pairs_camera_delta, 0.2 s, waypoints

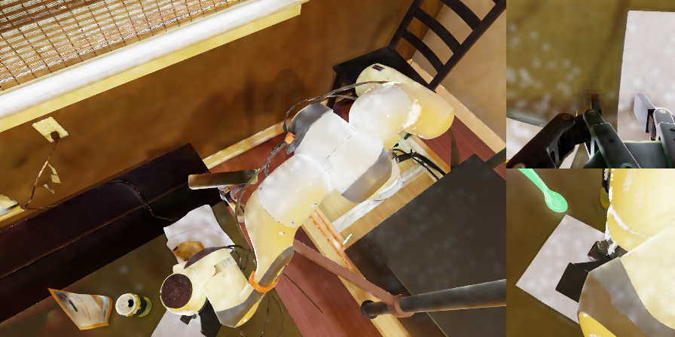R -158 407 938, 0 44 90, -47 79 -39, 36. Camera 1040, 0 -45 -89

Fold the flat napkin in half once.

position x=-6 y=+16 z=+10 rotation rx=-0.7 ry=+0.2 rz=+0.6 grip=+1
